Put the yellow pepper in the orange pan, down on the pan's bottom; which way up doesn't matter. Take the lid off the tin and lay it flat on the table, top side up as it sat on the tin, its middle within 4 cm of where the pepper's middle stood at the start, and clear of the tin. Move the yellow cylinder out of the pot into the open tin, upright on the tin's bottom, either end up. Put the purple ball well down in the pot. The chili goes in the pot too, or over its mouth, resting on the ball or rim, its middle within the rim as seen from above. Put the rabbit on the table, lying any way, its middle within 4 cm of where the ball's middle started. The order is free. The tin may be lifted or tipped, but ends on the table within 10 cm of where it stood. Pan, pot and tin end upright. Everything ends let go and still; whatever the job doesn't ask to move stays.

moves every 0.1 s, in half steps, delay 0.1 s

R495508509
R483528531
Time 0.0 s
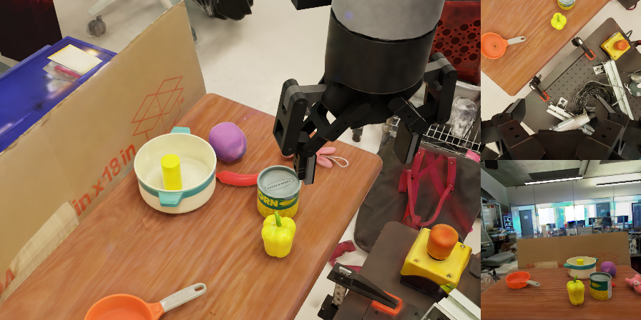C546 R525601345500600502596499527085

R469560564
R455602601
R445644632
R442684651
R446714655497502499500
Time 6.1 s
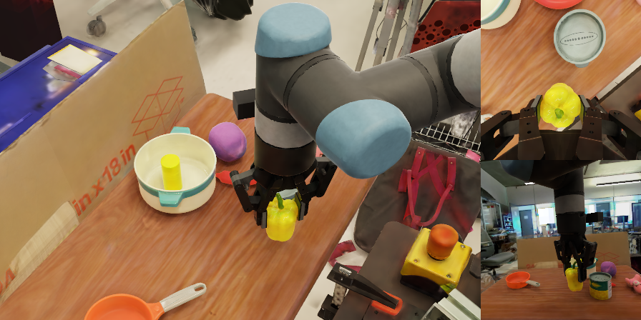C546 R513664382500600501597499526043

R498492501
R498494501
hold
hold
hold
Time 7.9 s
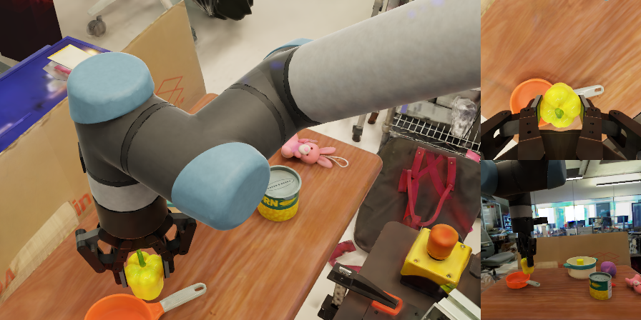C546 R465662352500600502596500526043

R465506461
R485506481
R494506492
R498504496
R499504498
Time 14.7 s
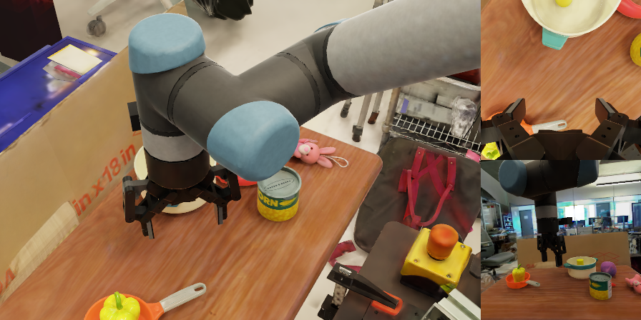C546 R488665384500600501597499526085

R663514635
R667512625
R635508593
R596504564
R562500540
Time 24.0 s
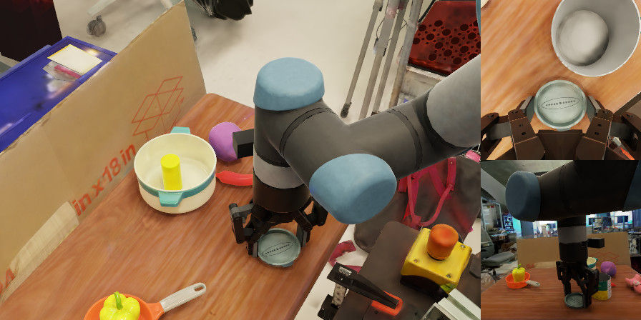C546 R513682382500600501597500526062

R500500500500500500517
R500498500500500500506
R500486500
R500474500
R500462500
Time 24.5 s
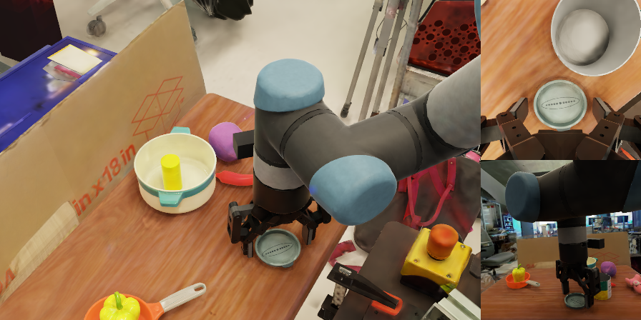C546 R513682382500600501597500526079

R498454501
R499450503
R497446503
R497446503
R497444503
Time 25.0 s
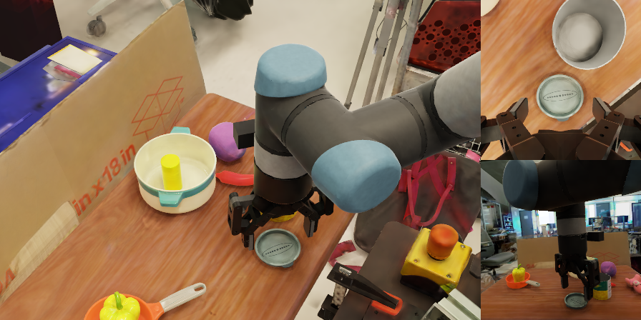C546 R513676382500600500597500526079

R497444503
R497444503
R497456503
R497468503
R499478503
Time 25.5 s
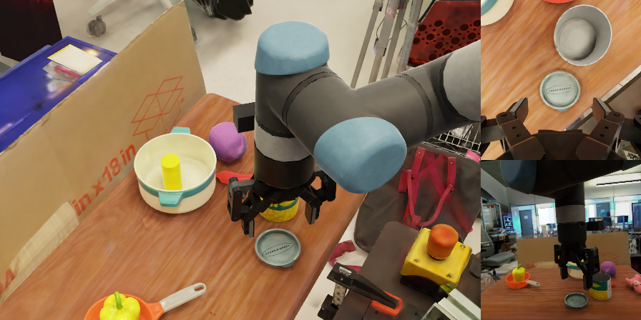C546 R513669382500600500597500526079

R499486503
R499490503
R499496503
hold
hold
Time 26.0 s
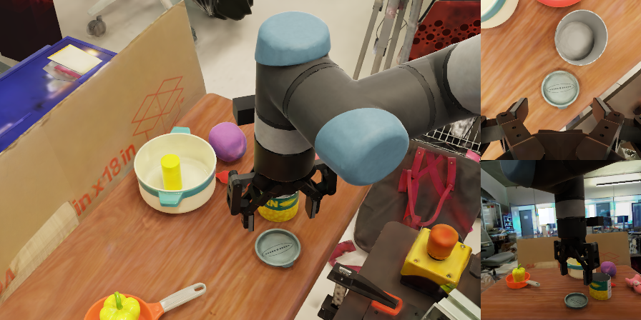C546 R513667383500600501597500526079

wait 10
R491498509
R462492537
R421488574
R375484613
R334484639
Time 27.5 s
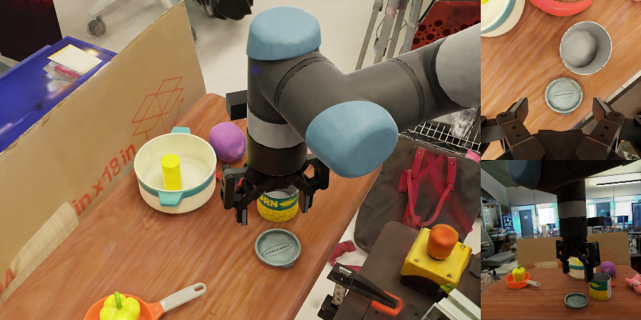C546 R508666388500600501597500526079

R308488649
R300494641
R313500621
R350502591
R396502557
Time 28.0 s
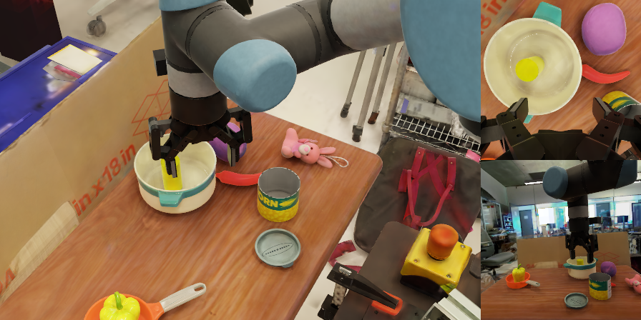C546 R479666410500600501597500526079

R438502532
R465500515
R481500506
R490498502
R494498501
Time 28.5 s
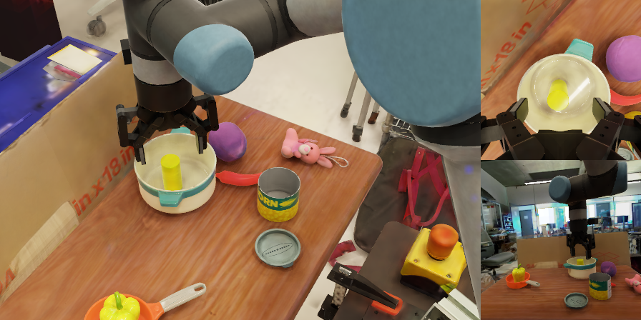C546 R473666413500600501597500526079

R496498500
hold
hold
hold
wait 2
R502508499500500500473
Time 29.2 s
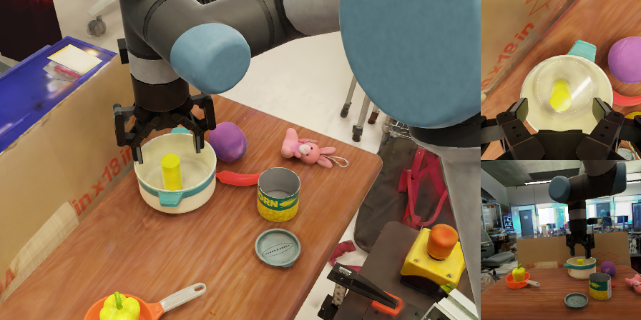C546 R473666413500600501597500526079

R501518497500500500473
R501518497500500500473
R501520497
R501516497500500500480
R502512499
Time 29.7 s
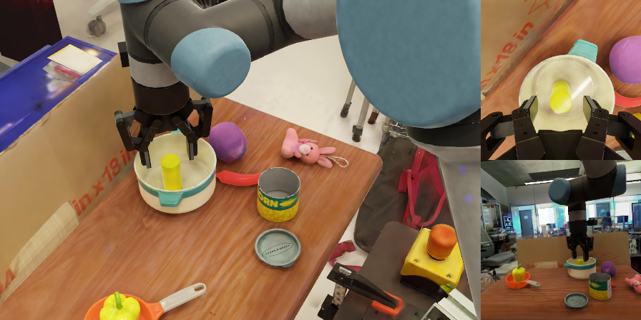C546 R473668413500600501597500526052

R502508499500500500460
R502506499500500500460
R502504499500500500460
R502504499
R502502499500500500460
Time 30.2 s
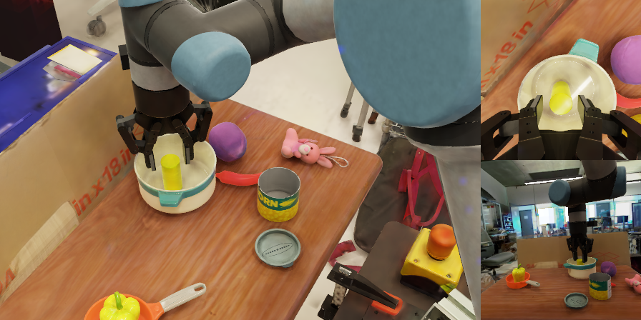C546 R473668412500600501597500526028

R502502499500500500472
R502500499500500500473
R502500499500500500473
R502488499500500500473
R502476499
R502464499
R500454500
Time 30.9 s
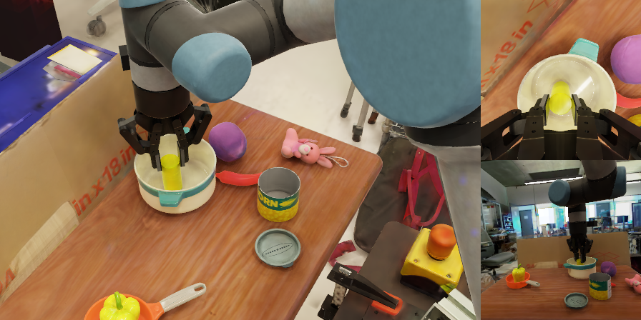C546 R473667412500600501597500526027

R499446503
R499446503
R499444503
R499442503
R499440503
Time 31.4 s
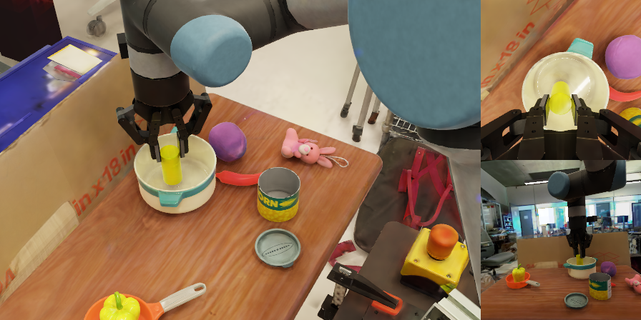C546 R473661412500600500597500526027

R497438503
R497438503
R497442503
R497454503
R499466503
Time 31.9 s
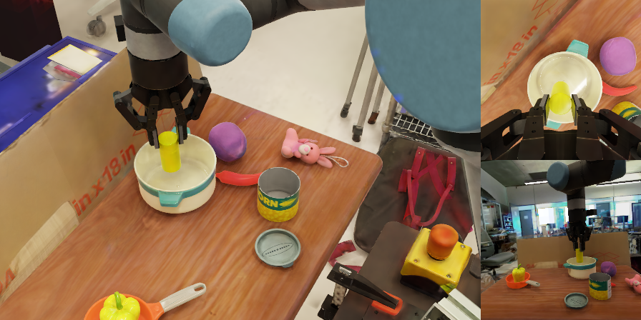C546 R473655412500600500597500526027

R499476503
R499482503
R499484503
R497486503
R497486503
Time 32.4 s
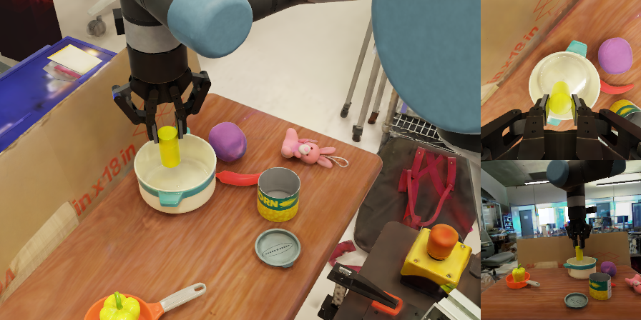C546 R473653412500600501597500526027

R499490503
R499494503
hold
hold
hold
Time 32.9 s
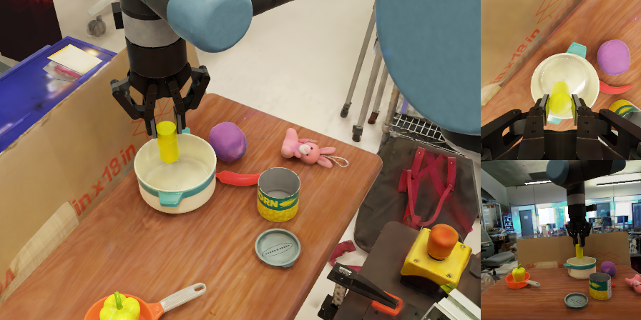C546 R473651412500600501597500526027

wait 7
R521502497500506500490
R570498495500520500490
R636496486500538500490
R697492469500556500490
R734494451500568500490
R735500437500570500490
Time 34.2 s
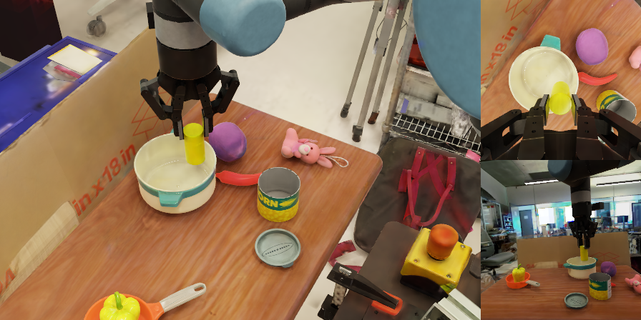C546 R493651410500600501600500506027

R693504438500558500490
R634504451500542500490
R580502469500526500490
R542500481500514500490
R520498491500506500490
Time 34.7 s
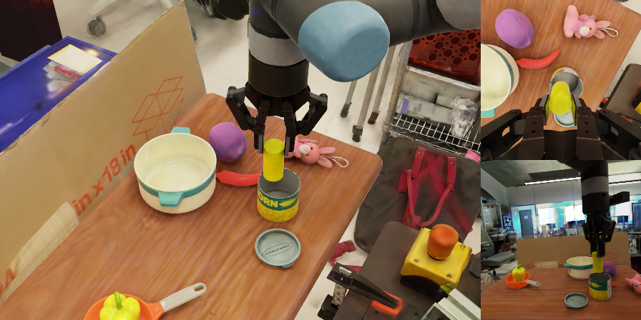C546 R513652403501600500599499485027

R509498496
R504496498
hold
hold
hold
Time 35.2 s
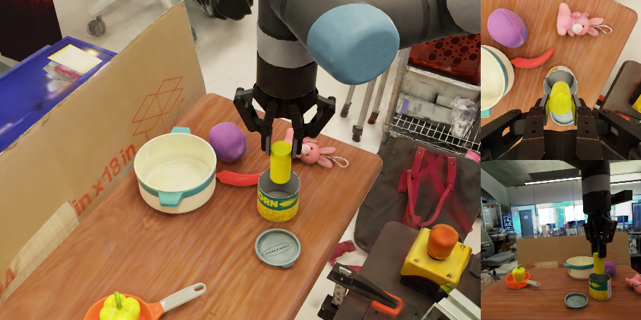C546 R514652403501600500599500485027

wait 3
R500514500
R500526500
R500536500
R500544500
R500546500
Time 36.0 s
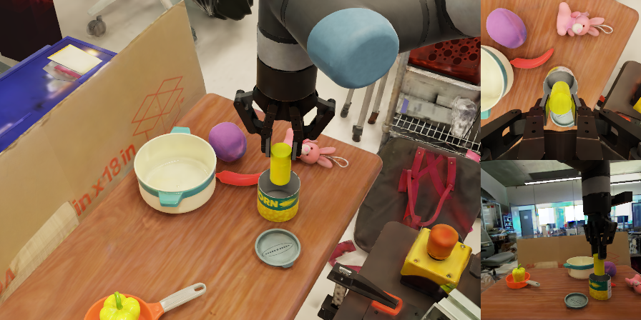C546 R514654403500600501599500485027

R500540500
R500538500
R500536500
R500536500
R500534500
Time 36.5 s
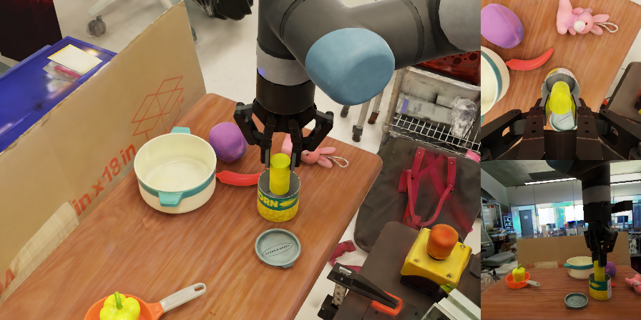C546 R514659403500600501599500485027

R500532500
R499530498
R499528498
R499526498
R499524498
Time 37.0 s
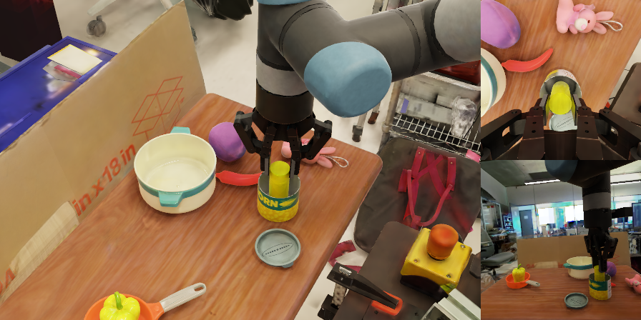C546 R514663403500600501599500485027

R499522498
R499520498
R499518498
R499516498
R499516498
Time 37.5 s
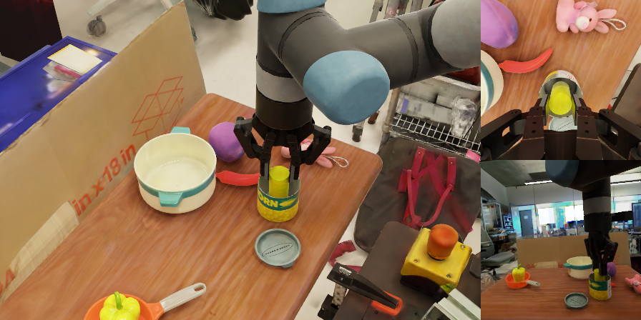C546 R514665403500600501599500485027

R499514498
R499512498
R499510498500500500514
R499508498500500500512
R499506498500500500512
